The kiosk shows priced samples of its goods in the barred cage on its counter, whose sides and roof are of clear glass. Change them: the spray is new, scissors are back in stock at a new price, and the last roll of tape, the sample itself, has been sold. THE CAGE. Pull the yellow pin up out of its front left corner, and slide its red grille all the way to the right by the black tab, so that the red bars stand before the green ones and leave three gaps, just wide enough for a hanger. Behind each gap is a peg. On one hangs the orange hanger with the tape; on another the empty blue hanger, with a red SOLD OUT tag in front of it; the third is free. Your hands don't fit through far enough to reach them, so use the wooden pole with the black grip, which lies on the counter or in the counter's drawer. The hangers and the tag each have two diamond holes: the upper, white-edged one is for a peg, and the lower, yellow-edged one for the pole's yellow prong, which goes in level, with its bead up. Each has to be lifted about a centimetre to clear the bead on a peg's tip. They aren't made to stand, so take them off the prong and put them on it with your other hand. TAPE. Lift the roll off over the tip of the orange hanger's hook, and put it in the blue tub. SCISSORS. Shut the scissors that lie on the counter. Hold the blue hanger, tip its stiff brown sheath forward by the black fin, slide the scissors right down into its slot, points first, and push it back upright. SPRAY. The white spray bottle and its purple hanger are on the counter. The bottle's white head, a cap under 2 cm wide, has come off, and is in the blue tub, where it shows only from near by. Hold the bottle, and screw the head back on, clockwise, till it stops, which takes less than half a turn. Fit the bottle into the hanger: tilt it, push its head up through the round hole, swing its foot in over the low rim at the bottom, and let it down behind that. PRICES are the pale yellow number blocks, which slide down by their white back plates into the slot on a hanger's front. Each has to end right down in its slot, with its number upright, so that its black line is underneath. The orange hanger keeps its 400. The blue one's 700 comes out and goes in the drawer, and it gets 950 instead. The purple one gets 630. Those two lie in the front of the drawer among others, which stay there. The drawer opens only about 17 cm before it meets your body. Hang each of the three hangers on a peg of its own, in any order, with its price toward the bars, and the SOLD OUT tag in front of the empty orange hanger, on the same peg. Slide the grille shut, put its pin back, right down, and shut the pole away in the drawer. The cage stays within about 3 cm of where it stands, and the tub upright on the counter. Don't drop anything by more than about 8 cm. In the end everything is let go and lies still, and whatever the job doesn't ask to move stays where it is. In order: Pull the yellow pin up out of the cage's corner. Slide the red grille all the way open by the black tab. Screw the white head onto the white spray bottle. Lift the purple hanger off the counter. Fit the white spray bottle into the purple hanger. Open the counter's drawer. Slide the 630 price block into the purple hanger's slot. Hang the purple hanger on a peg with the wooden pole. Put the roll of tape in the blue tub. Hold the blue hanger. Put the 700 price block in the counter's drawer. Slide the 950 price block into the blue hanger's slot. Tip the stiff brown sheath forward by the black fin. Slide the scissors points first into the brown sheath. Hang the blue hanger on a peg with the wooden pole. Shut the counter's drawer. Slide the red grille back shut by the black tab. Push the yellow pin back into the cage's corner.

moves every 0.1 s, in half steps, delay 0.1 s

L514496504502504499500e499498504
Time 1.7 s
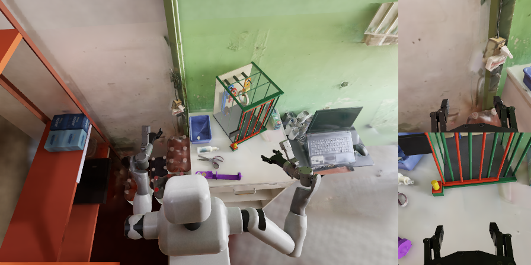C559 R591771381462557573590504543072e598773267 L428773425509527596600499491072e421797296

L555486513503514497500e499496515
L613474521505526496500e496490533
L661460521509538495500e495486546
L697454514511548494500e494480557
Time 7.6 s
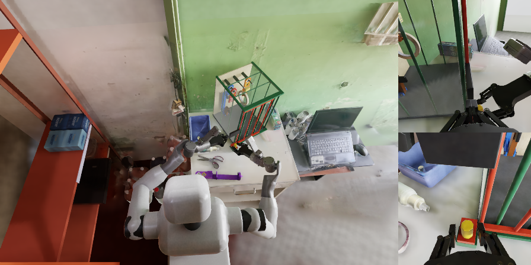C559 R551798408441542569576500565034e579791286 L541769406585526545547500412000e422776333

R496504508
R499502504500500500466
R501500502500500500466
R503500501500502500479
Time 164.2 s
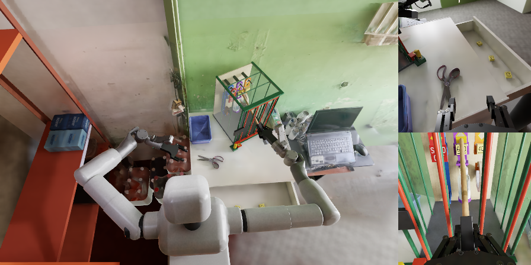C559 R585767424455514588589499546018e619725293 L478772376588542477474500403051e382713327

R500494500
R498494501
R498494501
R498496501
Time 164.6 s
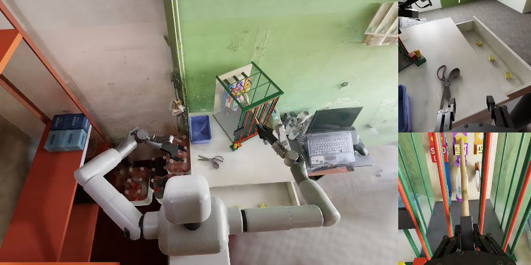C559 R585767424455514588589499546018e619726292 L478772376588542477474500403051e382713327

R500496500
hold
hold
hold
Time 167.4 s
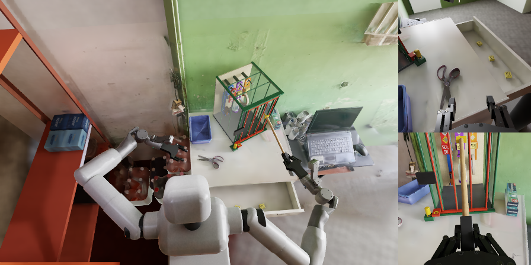C559 R615766377454510588589502546018e604753251 L478772376588542477474500403051e382713327

R556502559506506498490e521528567
R527496531e510512535
R508496510
hold
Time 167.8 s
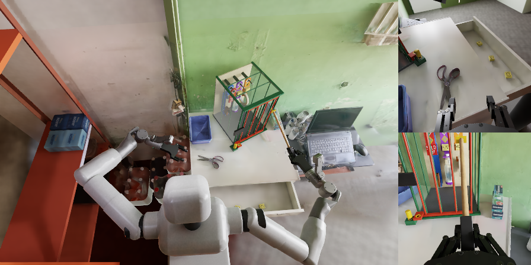C559 R622767384456508590590500544018e607757259 L478772376588542477474500403051e382713327

hold
hold
hold
hold
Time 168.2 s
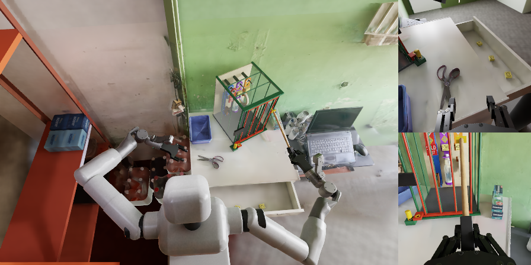C559 R622767384456508590590500544018e607757260 L478772376588542477474500403051e382713327

R494500508e502502506
R484506529501498504490e505508520
R470510555500496506490e507514540
R457510578500496506490e510518556
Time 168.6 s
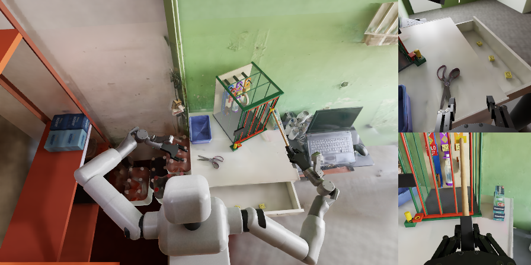C559 R620768390455507589589503545018e608758264 L478772376588542477474500403051e382713327

R445504595500496506490e510516568
R438500603499494504490e513510576
R437494606498494501490e512502580
R441488600497496497490e512494578
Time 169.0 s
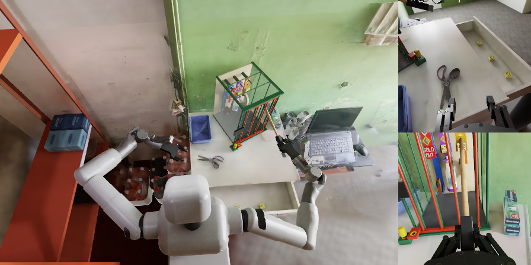C559 R608770410452508588588506547018e610760277 L478772376588542477474500403051e382713327

R449482591497498492490e511486570
R461480579499500490490e510480562
R473480564499502490490e508480550
R484484546499502492490e506482536
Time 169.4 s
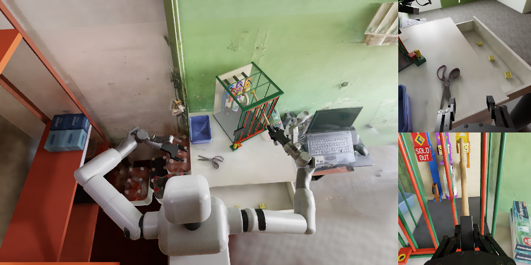C559 R600768426453513587588502547018e612757289 L478772376588542477474500403051e382713327

R492488526e503488522
R498492511e501496510
R501496504
hold
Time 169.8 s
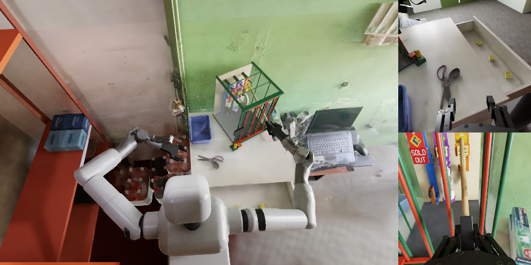C559 R599766429453513588588500547018e613756293 L478772376588542477474500403051e382713327

hold
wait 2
R496500506
R494500513
R492498515499500498490
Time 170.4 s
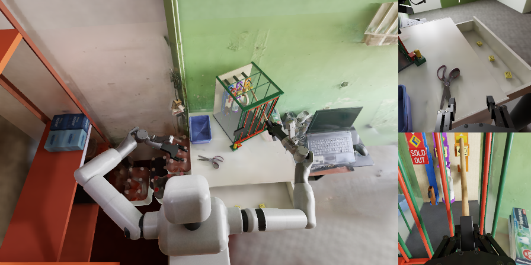C559 R598766430453513588588500547018e612756294 L478772376588542477474500403051e382713327

R492496515
R494496513
R494500513
R494500513
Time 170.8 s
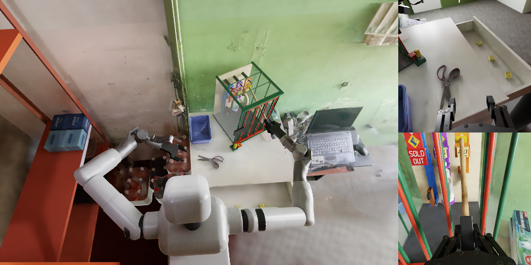C559 R597766433454514587588499547018e612756296 L478772376588542477474500403051e382713327

R494500513
R496498512
R494500513
R494498513
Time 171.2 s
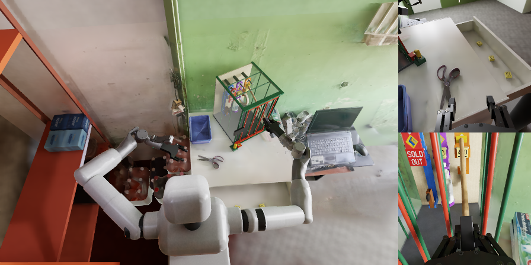C559 R596766435454514587588499547018e611757299 L478772376588542477474500403051e382713327

R494500513
R496498508
R499492503
R500486500
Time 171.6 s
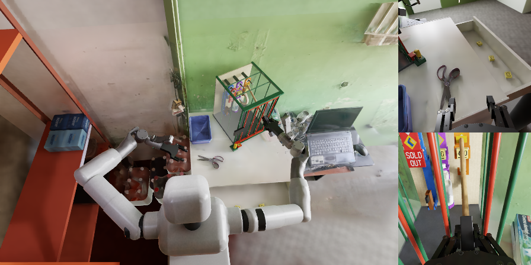C559 R595766437454514587588499547018e610758301 L478772376588542477474500403051e382713327

R500478500
R501476502
R501478502
R500478500
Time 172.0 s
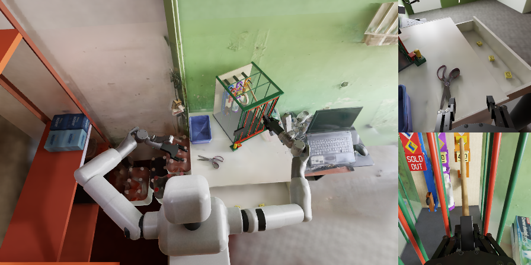C559 R595763437454515587588500547018e611757301 L478772376588542477474500403051e382713327

R500482500
R500488500
R500494500
R500494500
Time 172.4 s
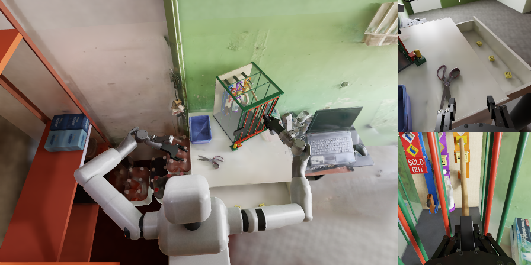C559 R595761437454514587588499547018e611756301 L478772376588542477474500403051e382713327

R501496502
R501496502
hold
hold
hold
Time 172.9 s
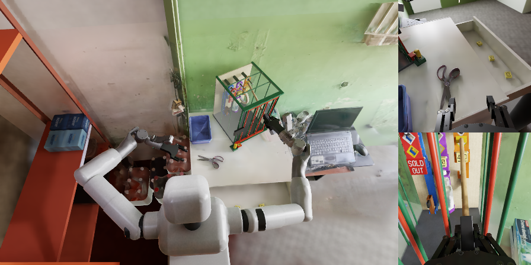C559 R595761437454514587588499547018e611756300 L478772376588542477474500403051e382713327

R504500494 L505500503500498500485
R506500487 L510500503501496497485
R509502482 L513500502501496496490
R510502480 L515500501500496494500
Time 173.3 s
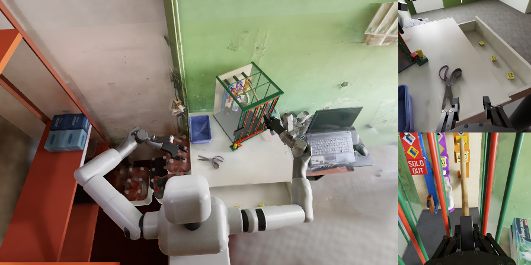C559 R596760435454514588588500547018e612755299 L479772377589541479477501403038e382713327

R511502477 L523498505501492491500
R511502477 L525498506501490491500
R509504478 L527500504501490491500
R508504480 L529500505502490489500
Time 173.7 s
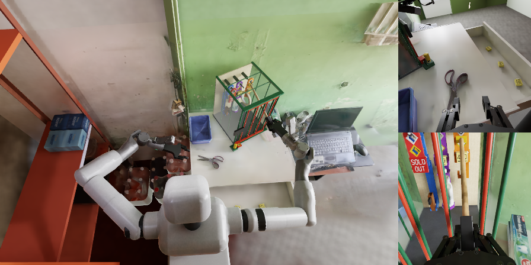C559 R599760431454514588589500547018e613754295 L484772379592536486484503401037e382715327

R506504485 L523500501501494491500
R506502485 L522500501499494492500
R507502483 L527498506501490491500
R506502485 L527500504501492491500
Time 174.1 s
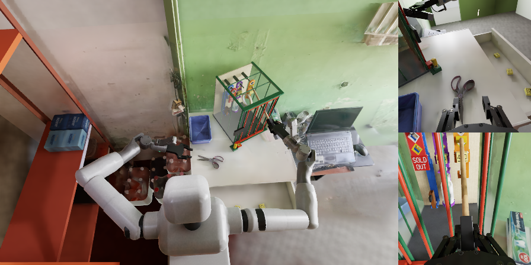C559 R600761429454514588588500547018e614753292 L488772380595531491489505401037e381716327

R506502487 L526498502501492491500
R506500485 L529500505502490489500
R508500485 L530498502502490489500
R508502485 L530500502501490491500
